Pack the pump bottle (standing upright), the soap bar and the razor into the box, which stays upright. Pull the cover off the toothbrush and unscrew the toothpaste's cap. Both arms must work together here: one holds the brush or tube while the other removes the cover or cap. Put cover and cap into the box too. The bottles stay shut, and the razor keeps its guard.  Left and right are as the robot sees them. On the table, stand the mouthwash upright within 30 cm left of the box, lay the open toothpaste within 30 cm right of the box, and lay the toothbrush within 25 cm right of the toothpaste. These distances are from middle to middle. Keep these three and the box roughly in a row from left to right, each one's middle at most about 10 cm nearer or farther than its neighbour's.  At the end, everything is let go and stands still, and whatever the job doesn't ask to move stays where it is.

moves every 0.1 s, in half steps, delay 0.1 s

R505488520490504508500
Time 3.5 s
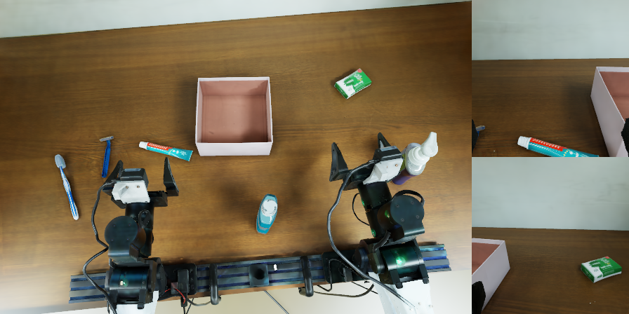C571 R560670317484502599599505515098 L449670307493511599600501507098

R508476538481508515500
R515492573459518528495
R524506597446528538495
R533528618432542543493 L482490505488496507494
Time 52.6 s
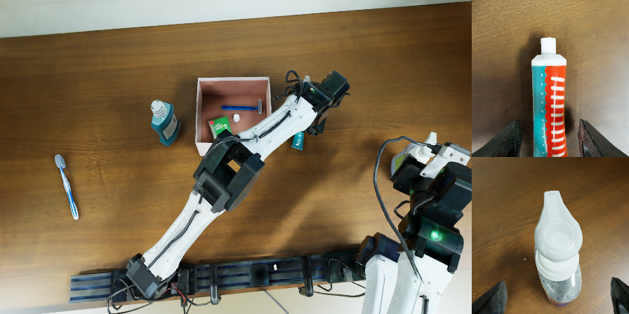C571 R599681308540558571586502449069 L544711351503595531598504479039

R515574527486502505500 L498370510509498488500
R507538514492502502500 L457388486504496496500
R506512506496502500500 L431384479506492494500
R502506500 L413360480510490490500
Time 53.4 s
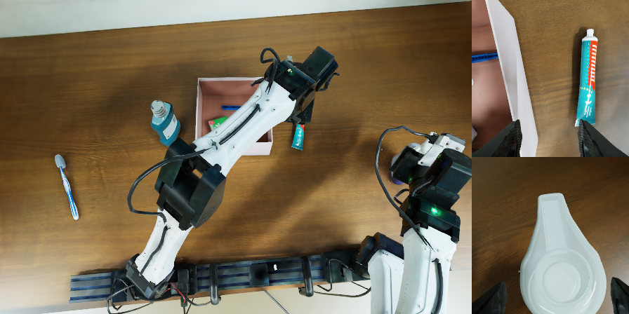C571 R602688314539561569586502449069 L528681345503594534599502484039

R502504500498502500494 L371380486514484495500
R502504500498502500488 L357400481510484498500
R500502502500502500488 L349414479508482500500
R500502502500502500488 L343434475504482504500
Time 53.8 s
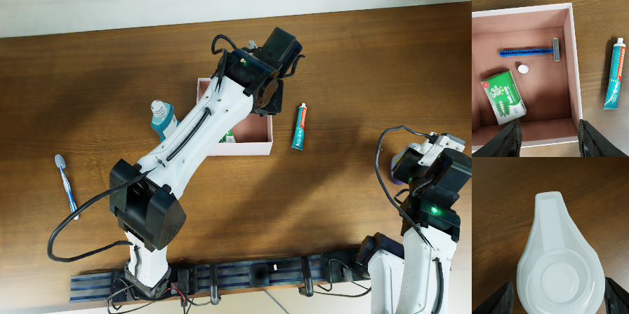C571 R602688314540561568586502449057 L508665343502593538600501493039

R500502500500502500488 L343450473502484506500
R502458504504500498488 L343466469500484506500
R504410510508500496488 L343474467498484506500
R483378517510496496494 L345478465498486504500
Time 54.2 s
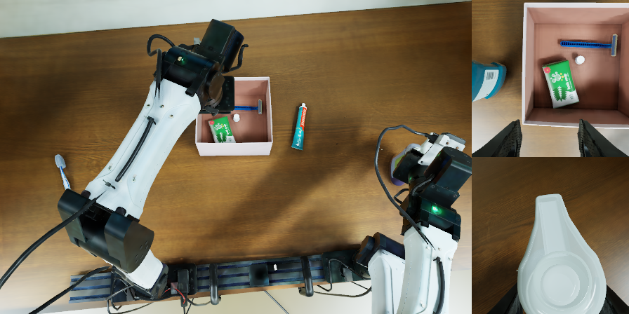C571 R602687313539565566585501448045 L478659338492593535600506507039

R465356528516494495494 L348478463498488502500
R422374536516490497494 L352480461496488502500
R394400537514490499504 L356480461496490500500
R378420538512492501500 L357468471502492500500
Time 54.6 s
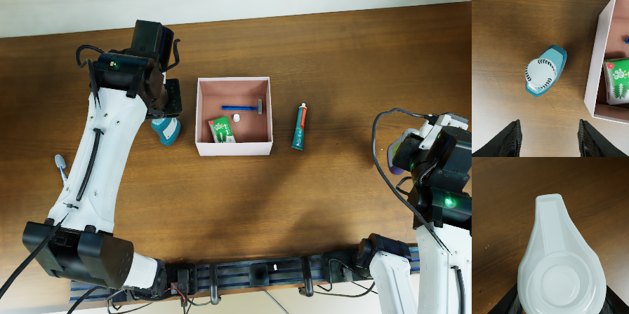C571 R587669318530562572592501460045 L451658334485594530598510518039

R382422537512498503500 L355454477506492498500
R384424539512502503500 L357464475504494498500
R386422541514504503500 L359474476504494496500
R384420543516504505500 L365504474498496494500
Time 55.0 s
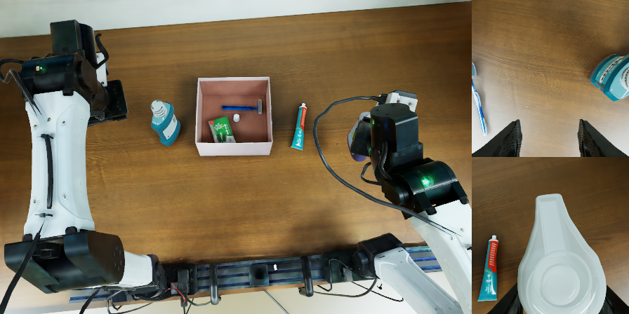C571 R565663324521565573596500472045 L428656330482595526595511528039

R382418543516502505500 L367530476492496492500
R378426542516498505500 L377554478488496489500
R374432544514496505500 L381566483487496487500
R372448544512494505500 L388576489489496485500
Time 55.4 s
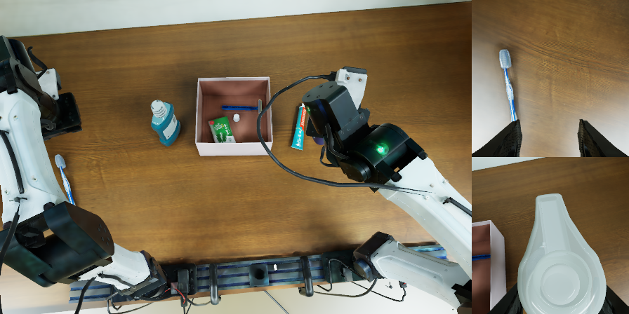C571 R538654331513563576598501482045 L403666324485598513593509535039

R368458546510492504500 L390584491489496485500
R372482544510490502500 L398584493491496486500
R376498542510488502500 L400578493493496488500
R411520530506492498500 L426568491495496488500
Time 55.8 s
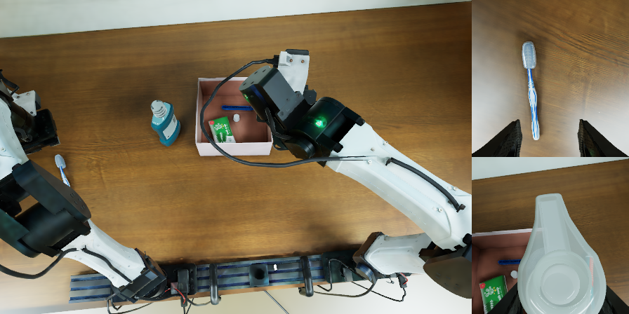C571 R513654338505563578600503491045 L386684321494600500592505539039

R439530519502494494500 L451562486495498488500
R475512511504498494500 L472532493498500492500
R492490510506502498500 L482506503
R500474508508502500500 L484488507510498500500
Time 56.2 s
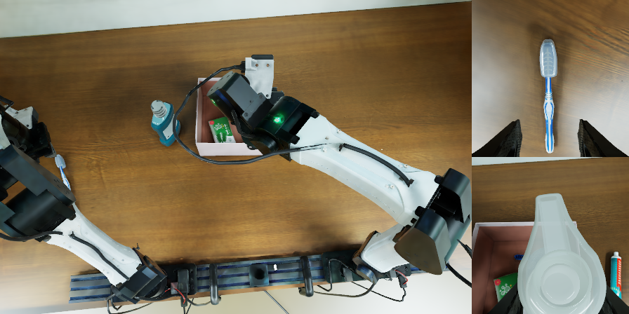C571 R506661339504565576600499495045 L381694318500600493592502539039

R502472508510504502500 L486484507510498502500
R504474508508504500500 L488486505510498500500
R504474508508504500500 L488486505510498500500
R504476506508502500500 L488486505508498500500
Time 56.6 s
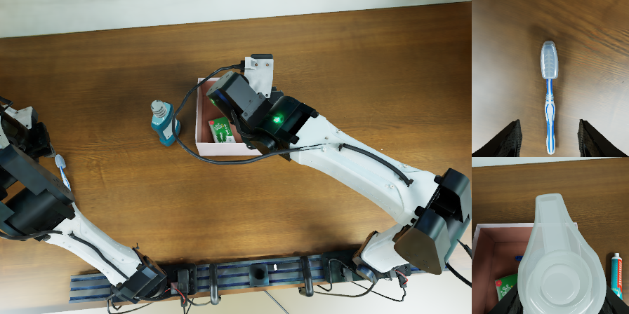C571 R505659340504564577600500494045 L380693318501600494592502539039

R504486504 L492488508506498502500
R504492500 L498492506
R502494500 L500496502
R500494500 L502496500
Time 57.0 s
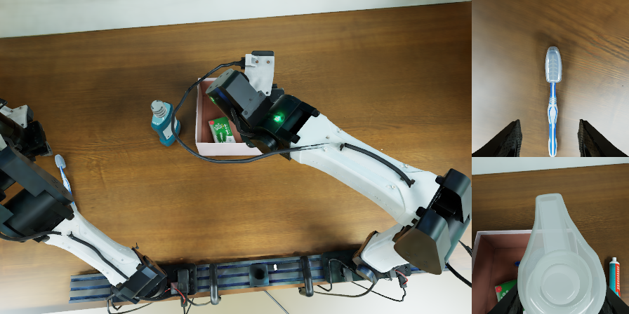C571 R506658340506562578600499493045 L379692319500600497592501540039

R500496498 L502496500
R500496498
R500496498
hold
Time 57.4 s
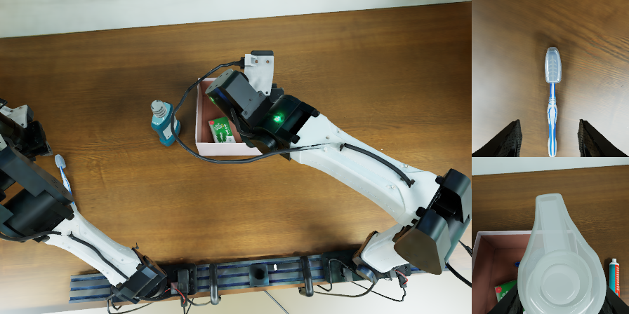C571 R506658340505562578600499494045 L379692319500600497592501540039

hold
hold
hold
hold
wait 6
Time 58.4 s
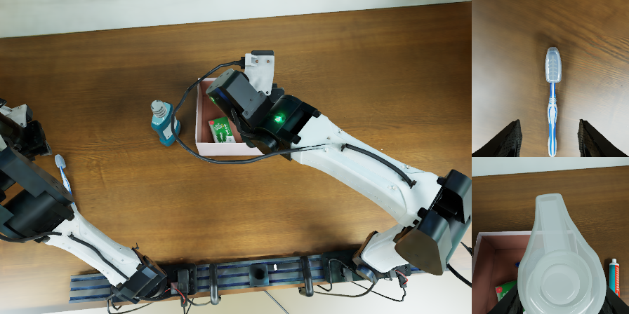C571 R506658340505562579600500494045 L379692319500600497592501540039

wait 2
L506530494496500496500
L514558493494502494500
L516584493492502494500
L516596497492500494500
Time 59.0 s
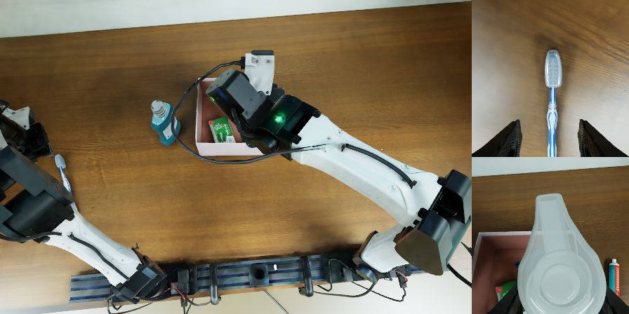C571 R506658340505562579600500494045 L379696319500600497592501540039

R498528496496500498500 L514598497492500494500
R496554492494500494500 L516602495490502492500
R501588488494502492500 L516592493490502490500
R509610488492502492500 L514578493490502492500
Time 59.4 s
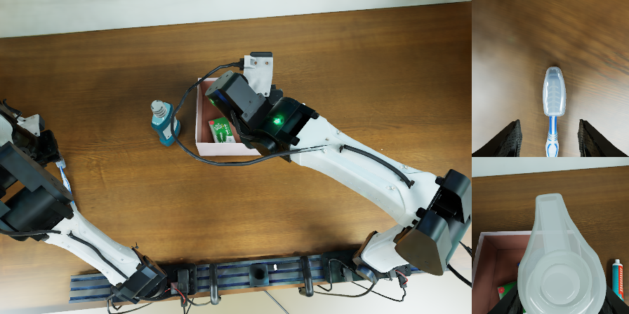C571 R504661340504561579600500495045 L379708320499600498591502541039

R514620491492504492500 L506548502494502496500
R514620493492504492500 L500528510498502498500
R514618495492502492500 L500524508
R514620495492502490500 L502526506
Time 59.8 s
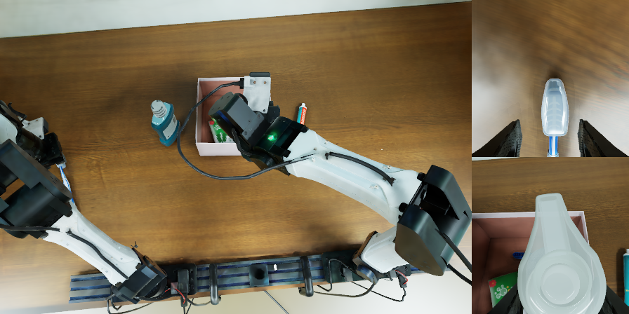C571 R505675339503561579600502495045 L379710320498600499591502541039

R514610495491502488500 L502526506496502496500
R512594497491502488500 L502526506496502496500
R504554504494502494500 L504526506496502496494
R496524510498502498500 L504526506496502496494
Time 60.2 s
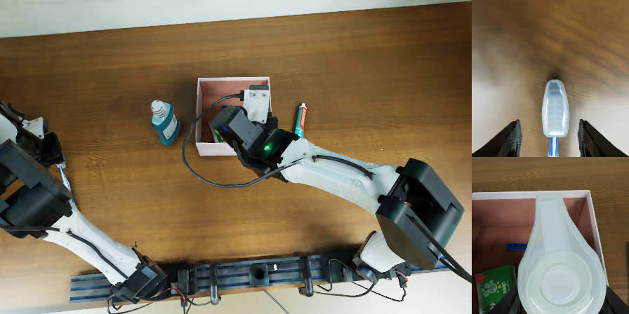C571 R505684339503561579600501495045 L378710320499600499591502541037

R498520508 L504520504496502498488
R500522506 L502510506498502498488
R500522506 L498502506500502500488
R500522506 L498500502500500500488
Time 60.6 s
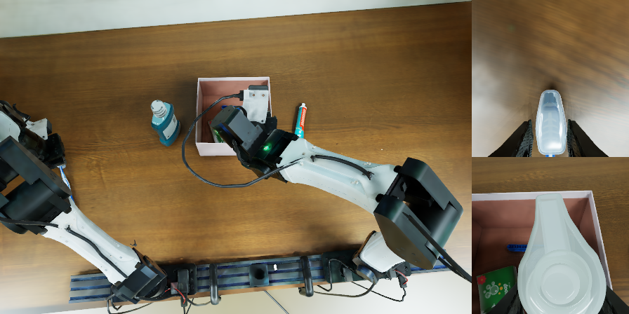C571 R504684339503561579600502495045 L379713321500600498592501540020

R500522506 L494466508502500502489
R500522506 L485430515506500506491
R500518506498502496525 L491392512508500506494
R500510506498502498525 L504370500506500506494
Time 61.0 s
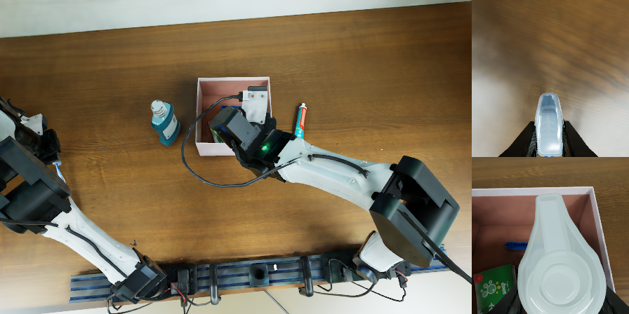C571 R504686339504561579600500494055 L377707323500600498592501540016

R502506504498502500514 L554396460502498504504
R504518496 L595430430500494502500
R504522494494500496500 L630456406498490502500
R504518494494500496500 L635470404500488506500
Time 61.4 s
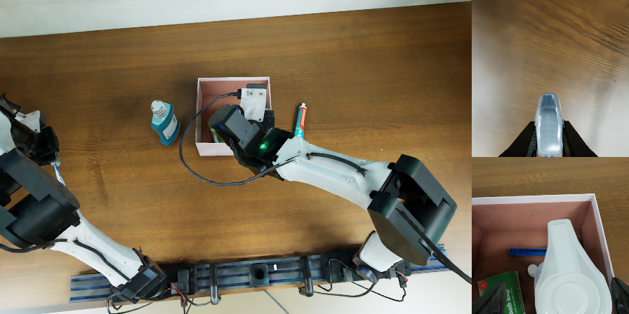C571 R503684340504560580600502494069 L388695315501600496592501540016

R497484482498500500500 L632468416505486512500
R489450469502498504500 L630464422507482516500
R486416447506494508500 L631462444509478516500
R487388429508490510500 L632462460511474517500
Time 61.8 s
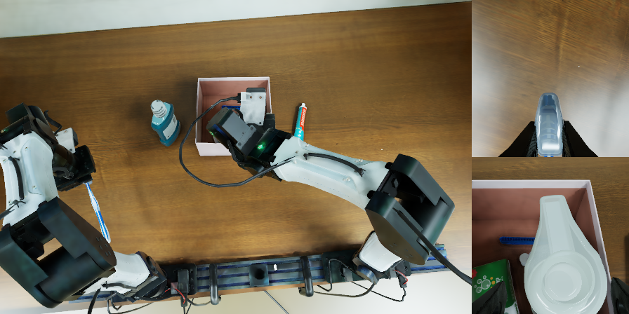C571 R504685335507564577600496495069 L414689303495600501590504543016

R512414414506466500494 L630440504523468517500
R532456407502444490494 L624418538533462518500
R543484400507418476488 L619418560536456512500
R527490399513398469488 L613420569536452506500
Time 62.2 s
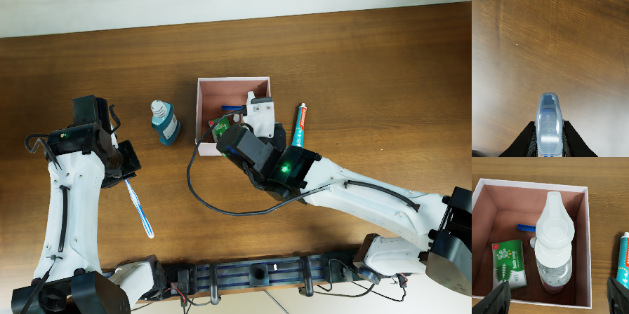C571 R510674322491561579599495514059 L439678309488598515588504548016

R508480406525392469488 L609432569534450500500
R502478410534392467488 L605442569532452495500
R497490424533410469488 L603448571533454489500
R493496438531426473493 L603446573533456485500
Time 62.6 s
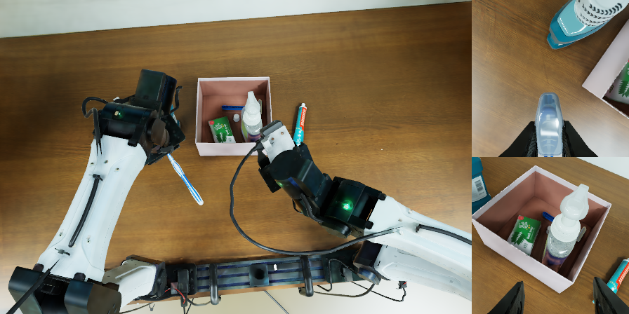C571 R514669310460551576581481556040 L461667321488595530580492559016

R486486461523450485500 L599444575533458481500
R483474477516468493500 L595446574533462477500
R485478487508480498500 L568470553523468483500
R488482489506486502500 L543494530513474489500
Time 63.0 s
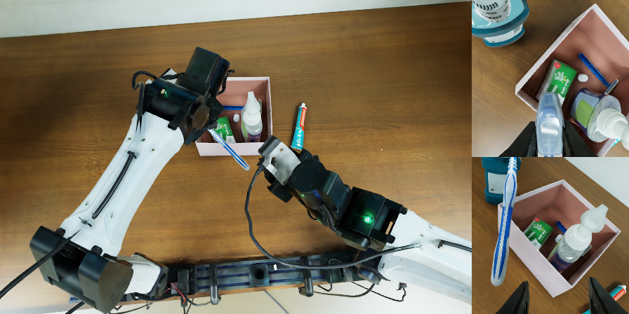C571 R514667307451547573569470565039 L478660332493591541570475566016

R488482491504488504500 L513502513504480496500
R490482492504490504500 L500496508504486498500
R490482492502492506500 L492490508506490500500
R492482492502492506500 L490490504506494502500
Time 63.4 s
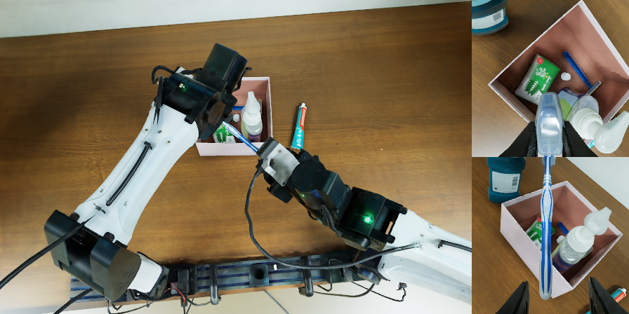C571 R513667306450547573567469567039 L482661334494591542564471571016

R492484494502494506500 L490490504504496504500
R494486496502496504500 L490490504504496504500
R496492498 L492492502
R500496500 L494496500
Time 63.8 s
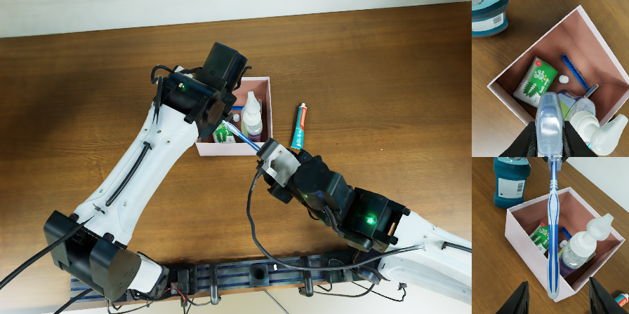C571 R512666306447545571566470569039 L482660335493590543563470572016

L496498498
hold
hold
hold
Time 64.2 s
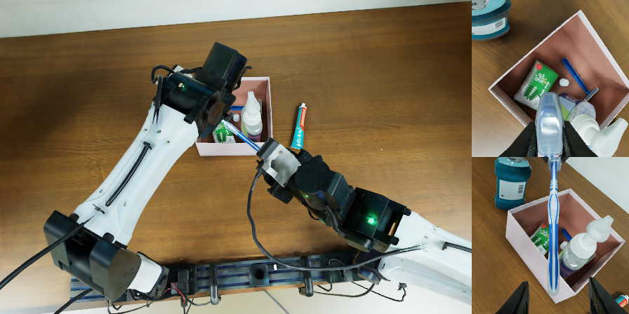C571 R512665306446545571566470569039 L481660335491589544562471572016

hold
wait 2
R489534512504502496500
R479568521508506492500
R470594537507506486495
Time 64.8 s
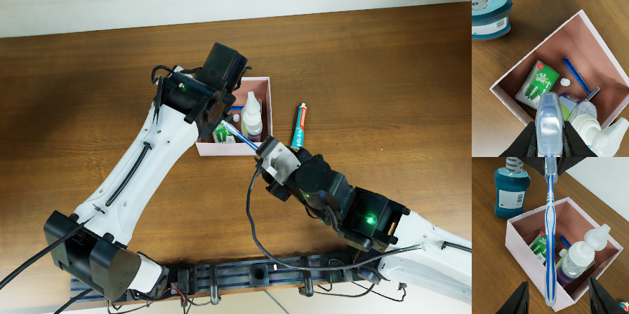C571 R510663307444539573568471568039 L481660335491590544562471572016

R470608547505508480495
R466560552507506488500
R468510553506506496500
R490512534502506494500
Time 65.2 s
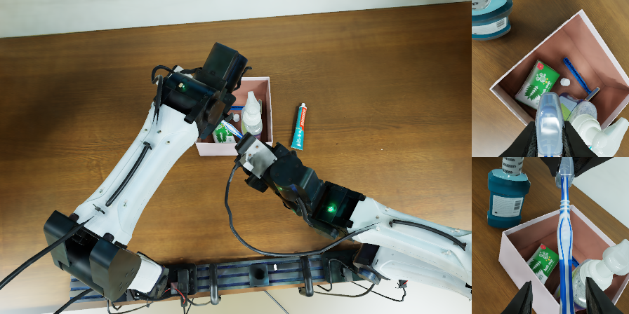C571 R501672315446537575568466565034 L481660335491590544562471572016

R501520514500504494500
R510532502496502492500
R512534501496502492500
R512534501496502492500
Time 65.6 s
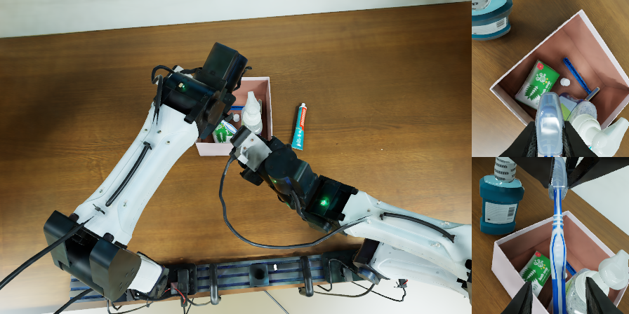C571 R499670317446535576569466564034 L481660335491590544562471572016

R510534500496502492500
R510534500496502492494
R510534500496502492494
R512532501496502492488
R510524500496502494488
R506512500498502498488
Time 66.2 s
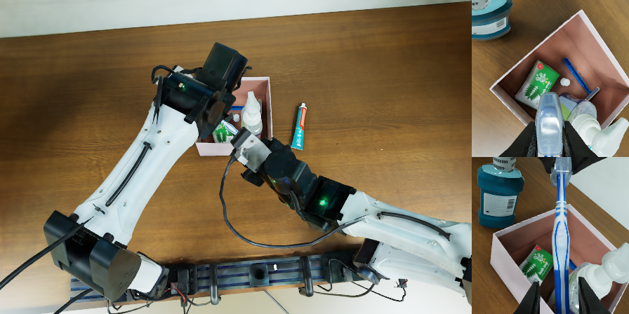C571 R500673317447537576568465564021 L481660335491590544562471572016

R502506500500500498489
R502506500500500500491
R502504500500500500493
R502504500498500500495
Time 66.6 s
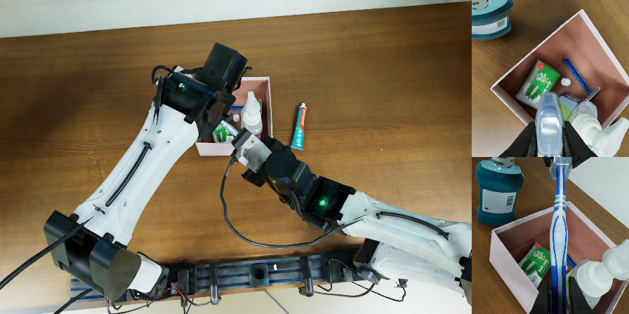C571 R501674317447538576568465564011 L481660335491590543563471572016

R500502500498500500495
R500502500500500500504
hold
L489480514504500496500
